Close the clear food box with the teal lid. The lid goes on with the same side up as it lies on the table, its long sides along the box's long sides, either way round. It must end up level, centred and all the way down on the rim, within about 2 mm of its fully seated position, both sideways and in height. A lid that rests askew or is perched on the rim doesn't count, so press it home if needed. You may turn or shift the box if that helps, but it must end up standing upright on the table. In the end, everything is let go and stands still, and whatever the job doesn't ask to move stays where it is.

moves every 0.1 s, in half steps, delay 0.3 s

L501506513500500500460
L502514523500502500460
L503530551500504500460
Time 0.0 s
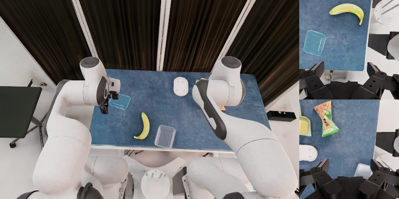C561 R574712359502600501499501400085e571628240 L447715357501600497500497400085e447628241

L506546575500508500460
L511568609499514501474
L514584634497518500484
L514598655496522501493
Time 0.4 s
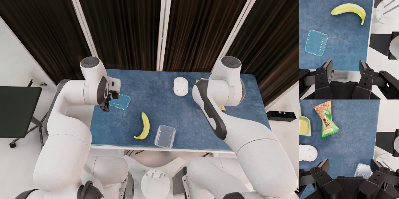C561 R574712359502600501499501400085e571628240 L447716360501600499500499400049e447627244

L514604666496526501500
L513612669496528501500
L513616669497528503500
L511624658499528501500
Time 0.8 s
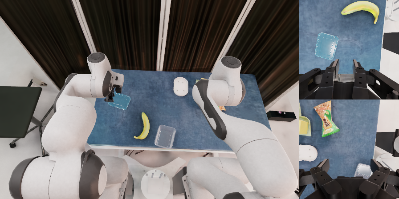C561 R574712359502600501499501400085e571628240 L449726376501600501493501400028e447622264

L510630645499526501500
L506634619499524501500
L505634598500520503500
L504624572501516501500
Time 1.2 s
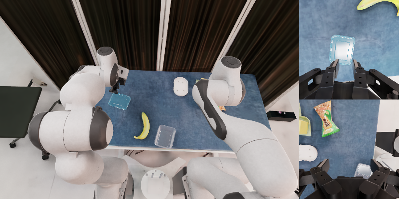C561 R574712359502600501499501400085e571628240 L451742399501600500480500402028e448622294

L502612552501512501500
L501592534501510501500
L500576524501508501500
L501556518501506501500
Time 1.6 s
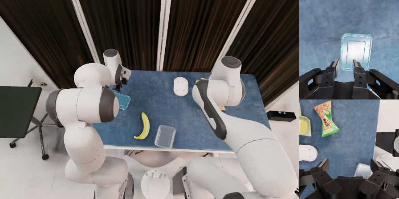C561 R574712359502600501499501400085e571628240 L452762412500600500472500404028e449630316

L501540516
L501524513
L502514511503506500500
L501508510503506500500
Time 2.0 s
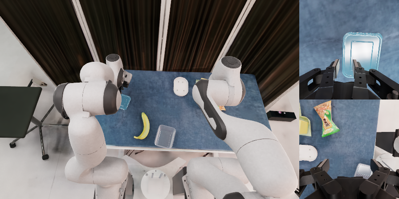C561 R574712359502600501499501400085e571628240 L452773414500600499471499404028e449636324

L501508510
L501508507
L501508507
L500508506
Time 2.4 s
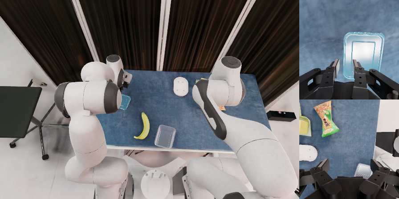C561 R574712359502600501499501400085e571628240 L452774414500600499471499404028e449637325

L500508503
L500506503
hold
hold
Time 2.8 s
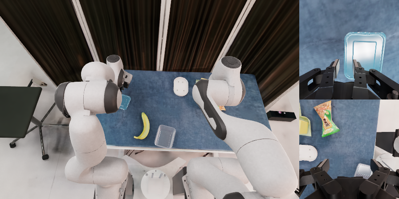C561 R574712359502600501499501400085e571628240 L452775415500600500469500405028e449637326

hold
L497498500
hold
hold
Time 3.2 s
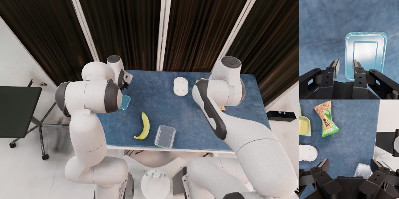C561 R574712359502600501499501400085e571628240 L453775415500600500469500405028e449637326

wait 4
L499510499
L497522500
L497536500
L497546503500498500500
L497546503
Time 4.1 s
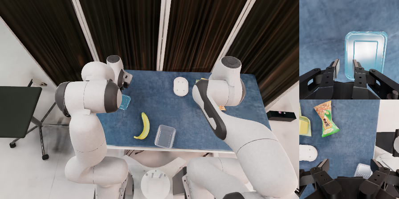C561 R574712359502600501499501400085e571628240 L452776416500600500468500405028e449638327

L498544504
L500534506
L501526507
L501518507
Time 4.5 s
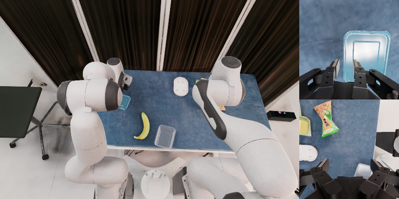C561 R574712359502600501499501400085e571628240 L452781415500600500469500405028e449640329

L501514507
L500508506
L500506506
L500504506
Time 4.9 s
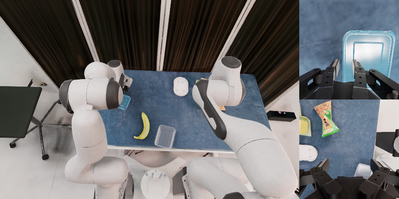C561 R574712359502600501499501400085e571628240 L452785415500600500469500405028e449642332

L500502506
L500502506
L500502506
L500504503
L500504503
hold
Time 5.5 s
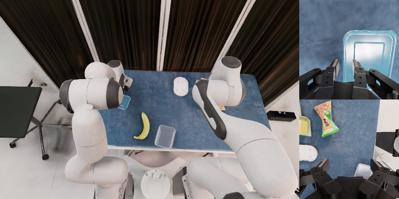C561 R574712359502600501499501400085e571628240 L452786415500600500469500405028e449642332

hold
hold
hold
hold
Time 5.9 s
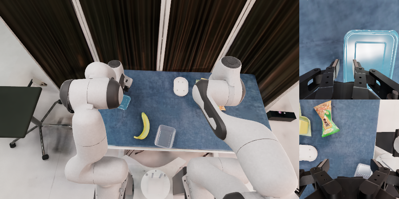C561 R574712359502600501499501400085e571628240 L452786416500600500469500405028e449643333

L501498499500498500472
L501498499500498500472
L501498499500500500473
L501498499500500500488
L500500497500500500491
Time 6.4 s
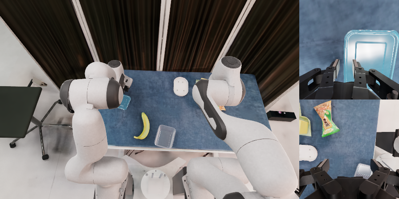C561 R574712359502600501499501400085e571628240 L452786416500600500469500405020e449643333

L500500497500500500491
L500500497500500500491
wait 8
L500486497
L500472497
L500438497
L500404497
L509366481497494500491
L520338463497488500491
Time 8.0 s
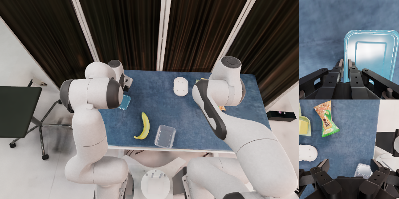C561 R574712359502600501499501400085e571628240 L452786416500600500470500405009e449642332

L551364416497468500491
L578402375499452501491
L598448340497434500491
L604478324497424500491
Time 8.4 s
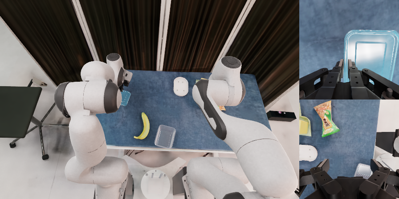C561 R574712359502600501499501400085e571628240 L453770417500600501474501403009e449636324

L598488329499418501491
L592488340501414501491
L586484351501412501491
L582482358504412502491
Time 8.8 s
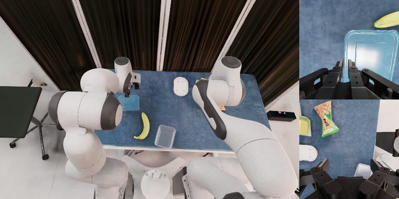C561 R574712359502600501499501400085e571628240 L469762397500600499509499400009e452627308

L581480361504412502491
L584480361504412502491
L587482358504414499491
L592482357504416499491
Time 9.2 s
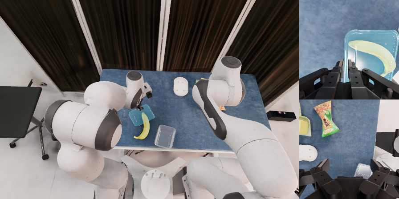C561 R574712359502600501499501400085e571628240 L484763375499600498554499416009e454622295

L587484364503428497491
L581484372503438497491
L569490391503454497491
L559496408503466497491
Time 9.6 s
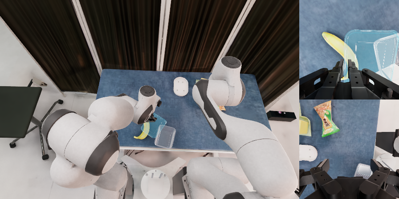C561 R574712359502600501499501400085e571628240 L499763354498600498585501447009e455621283

L543512431503478497491
L532524449502488496491
L518526470502494496491
L511528482
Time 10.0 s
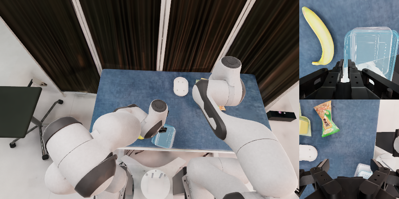C561 R574712359502600501499501400085e571628240 L511763337498600499595502468009e455620275

L508522490
L509516495
L510510496
L509506498
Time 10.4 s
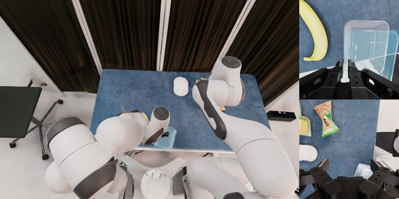C561 R574712359502600501499501400085e571628240 L513766332499600501596502471009e456621274

L510504499
L510504499
L509504498
L507502499
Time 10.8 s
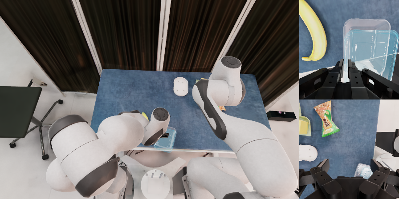C561 R574712359502600501499501400085e571628240 L513767332499600501596501471009e457621276

L506500500
L506500503
L506498503
L503498503
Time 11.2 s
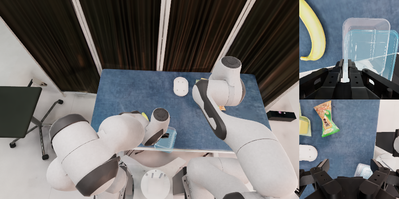C561 R574712359502600501499501400085e571628240 L513768331499600500596501472009e457621276

hold
hold
hold
hold
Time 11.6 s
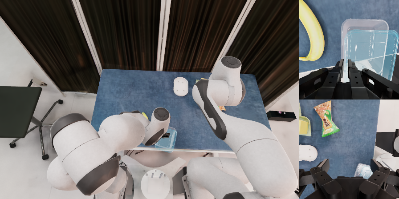C561 R574712359502600501499501400085e571628240 L514767332500600500596500473009e458621277

hold
L498502507
L498504515
L497506527
L497508532499502499491
L498510534
L499512531
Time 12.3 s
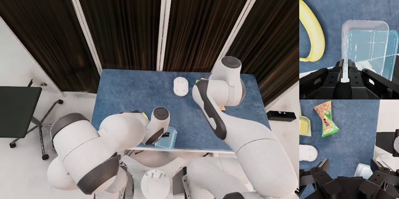C561 R574712359502600501499501400085e571628240 L514768333500600500596500473009e458621278

L499514525
L498514521
L496510517
L497506514
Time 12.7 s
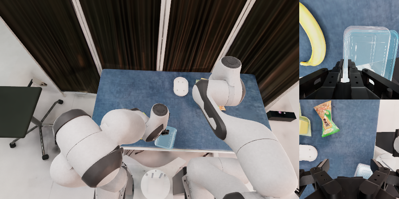C561 R574712359502600501499501400085e571628240 L514768336501600498596499473009e459621281

L495504513
L495502513504504502491
L494502511504504502491
L495502510
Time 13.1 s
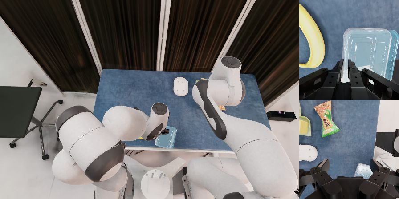C561 R574712359502600501499501400085e571628240 L514770337502600497596498474009e460621284

L497502506
hold
hold
L503498497
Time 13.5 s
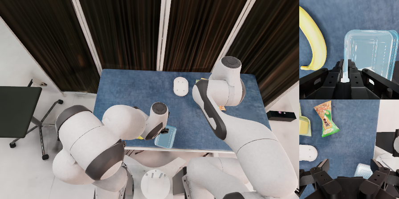C561 R574712359502600501499501400085e571628240 L513770339501600499596499472009e460621284

L503498497
L503498497
L503498497
hold
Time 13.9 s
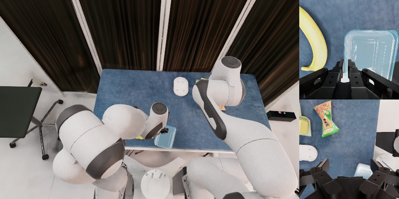C561 R574712359502600501499501400085e571628240 L513770339501600499596499472009e460621285

hold
hold
hold
L497502500
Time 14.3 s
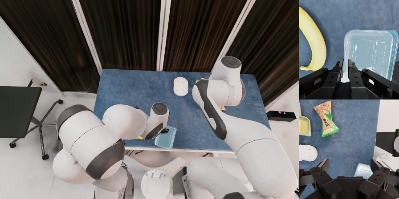C561 R574712359502600501499501400085e571628240 L514770338501600499596499472009e460622285

L497508500
L497512500
L499516499
L497520497
L497520497
L496518498
L496516501
L494512500
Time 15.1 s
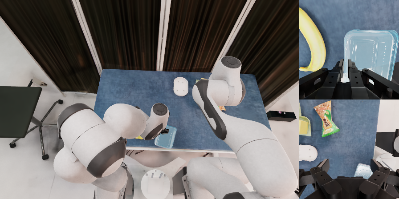C561 R574712359502600501499501400085e571628240 L514771338501600500596499472009e461622286

L496512498
L496512498
L496512498
L496512498
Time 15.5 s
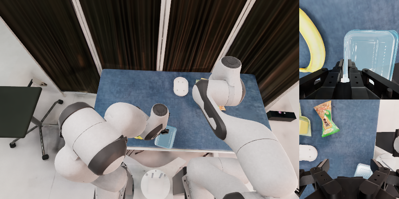C561 R574712359502600501499501400085e571628240 L514772339501600500596499472009e461622287

L496512498
L496512498
L496510498
L496506498
hold
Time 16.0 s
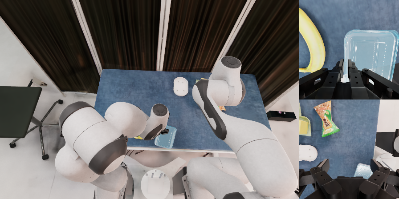C561 R574712359502600501499501400085e571628240 L514773339501600500596499472009e461622288

hold
hold
L497498500499500501514
L497496500499500501512
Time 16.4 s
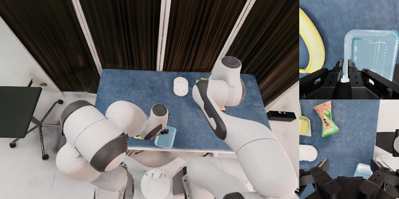C561 R574712359502600501499501400085e571628240 L514774339501600499596499472009e462622289

L496486498499500501512
L497478497
L499468499
L499460499
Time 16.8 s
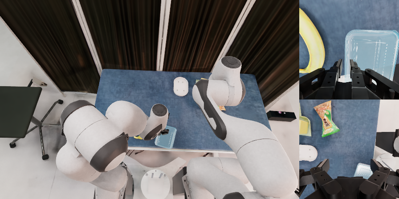C561 R574712359502600501499501400085e571628240 L514774339501600499596499472019e462622289

L499462499
L499462499
L497464497
L497466497
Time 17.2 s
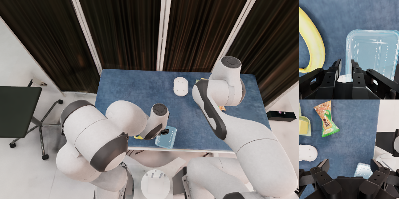C561 R574712359502600501499501400085e571628240 L514773339500600499596499472021e462622289

L499468496
L499468496
L500468497
L503472500
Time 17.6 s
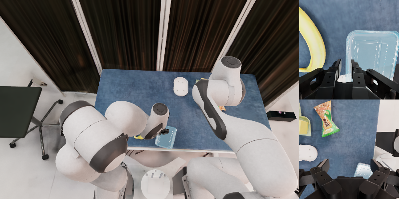C561 R574712359502600501499501400085e571628240 L513773339500600498596499472021e461622288

L504480499
L501490499
hold
L494506497
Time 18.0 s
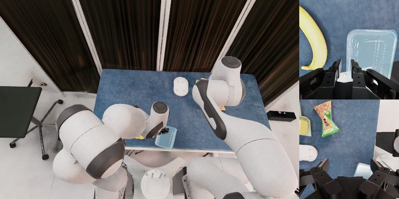C561 R574712359502600501499501400085e571628240 L513769339500600498596499472021e460621285

L494508497
L497506500
L501504501
L504502504
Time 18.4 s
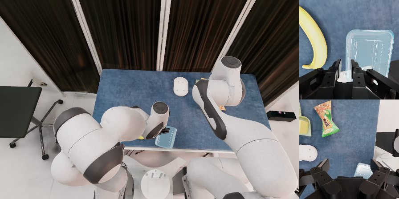C561 R574712359502600501499501400085e571628240 L513768338500600499596499472021e459621282

L504502504
L504502504
L503502503
hold
hold
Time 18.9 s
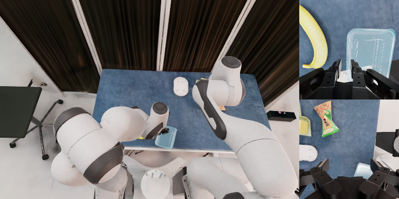C561 R574712359502600501499501400085e571628240 L513768338500600499596499472021e459621282

hold
L511504498500500500479
L524502494500500500479
L542502489500500500480
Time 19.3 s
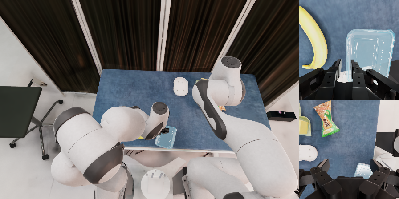C561 R574712359502600501499501400085e571628240 L513768338501600499596499472021e459621282

L559502484500500500495
L572502483
L576504485
L567514490
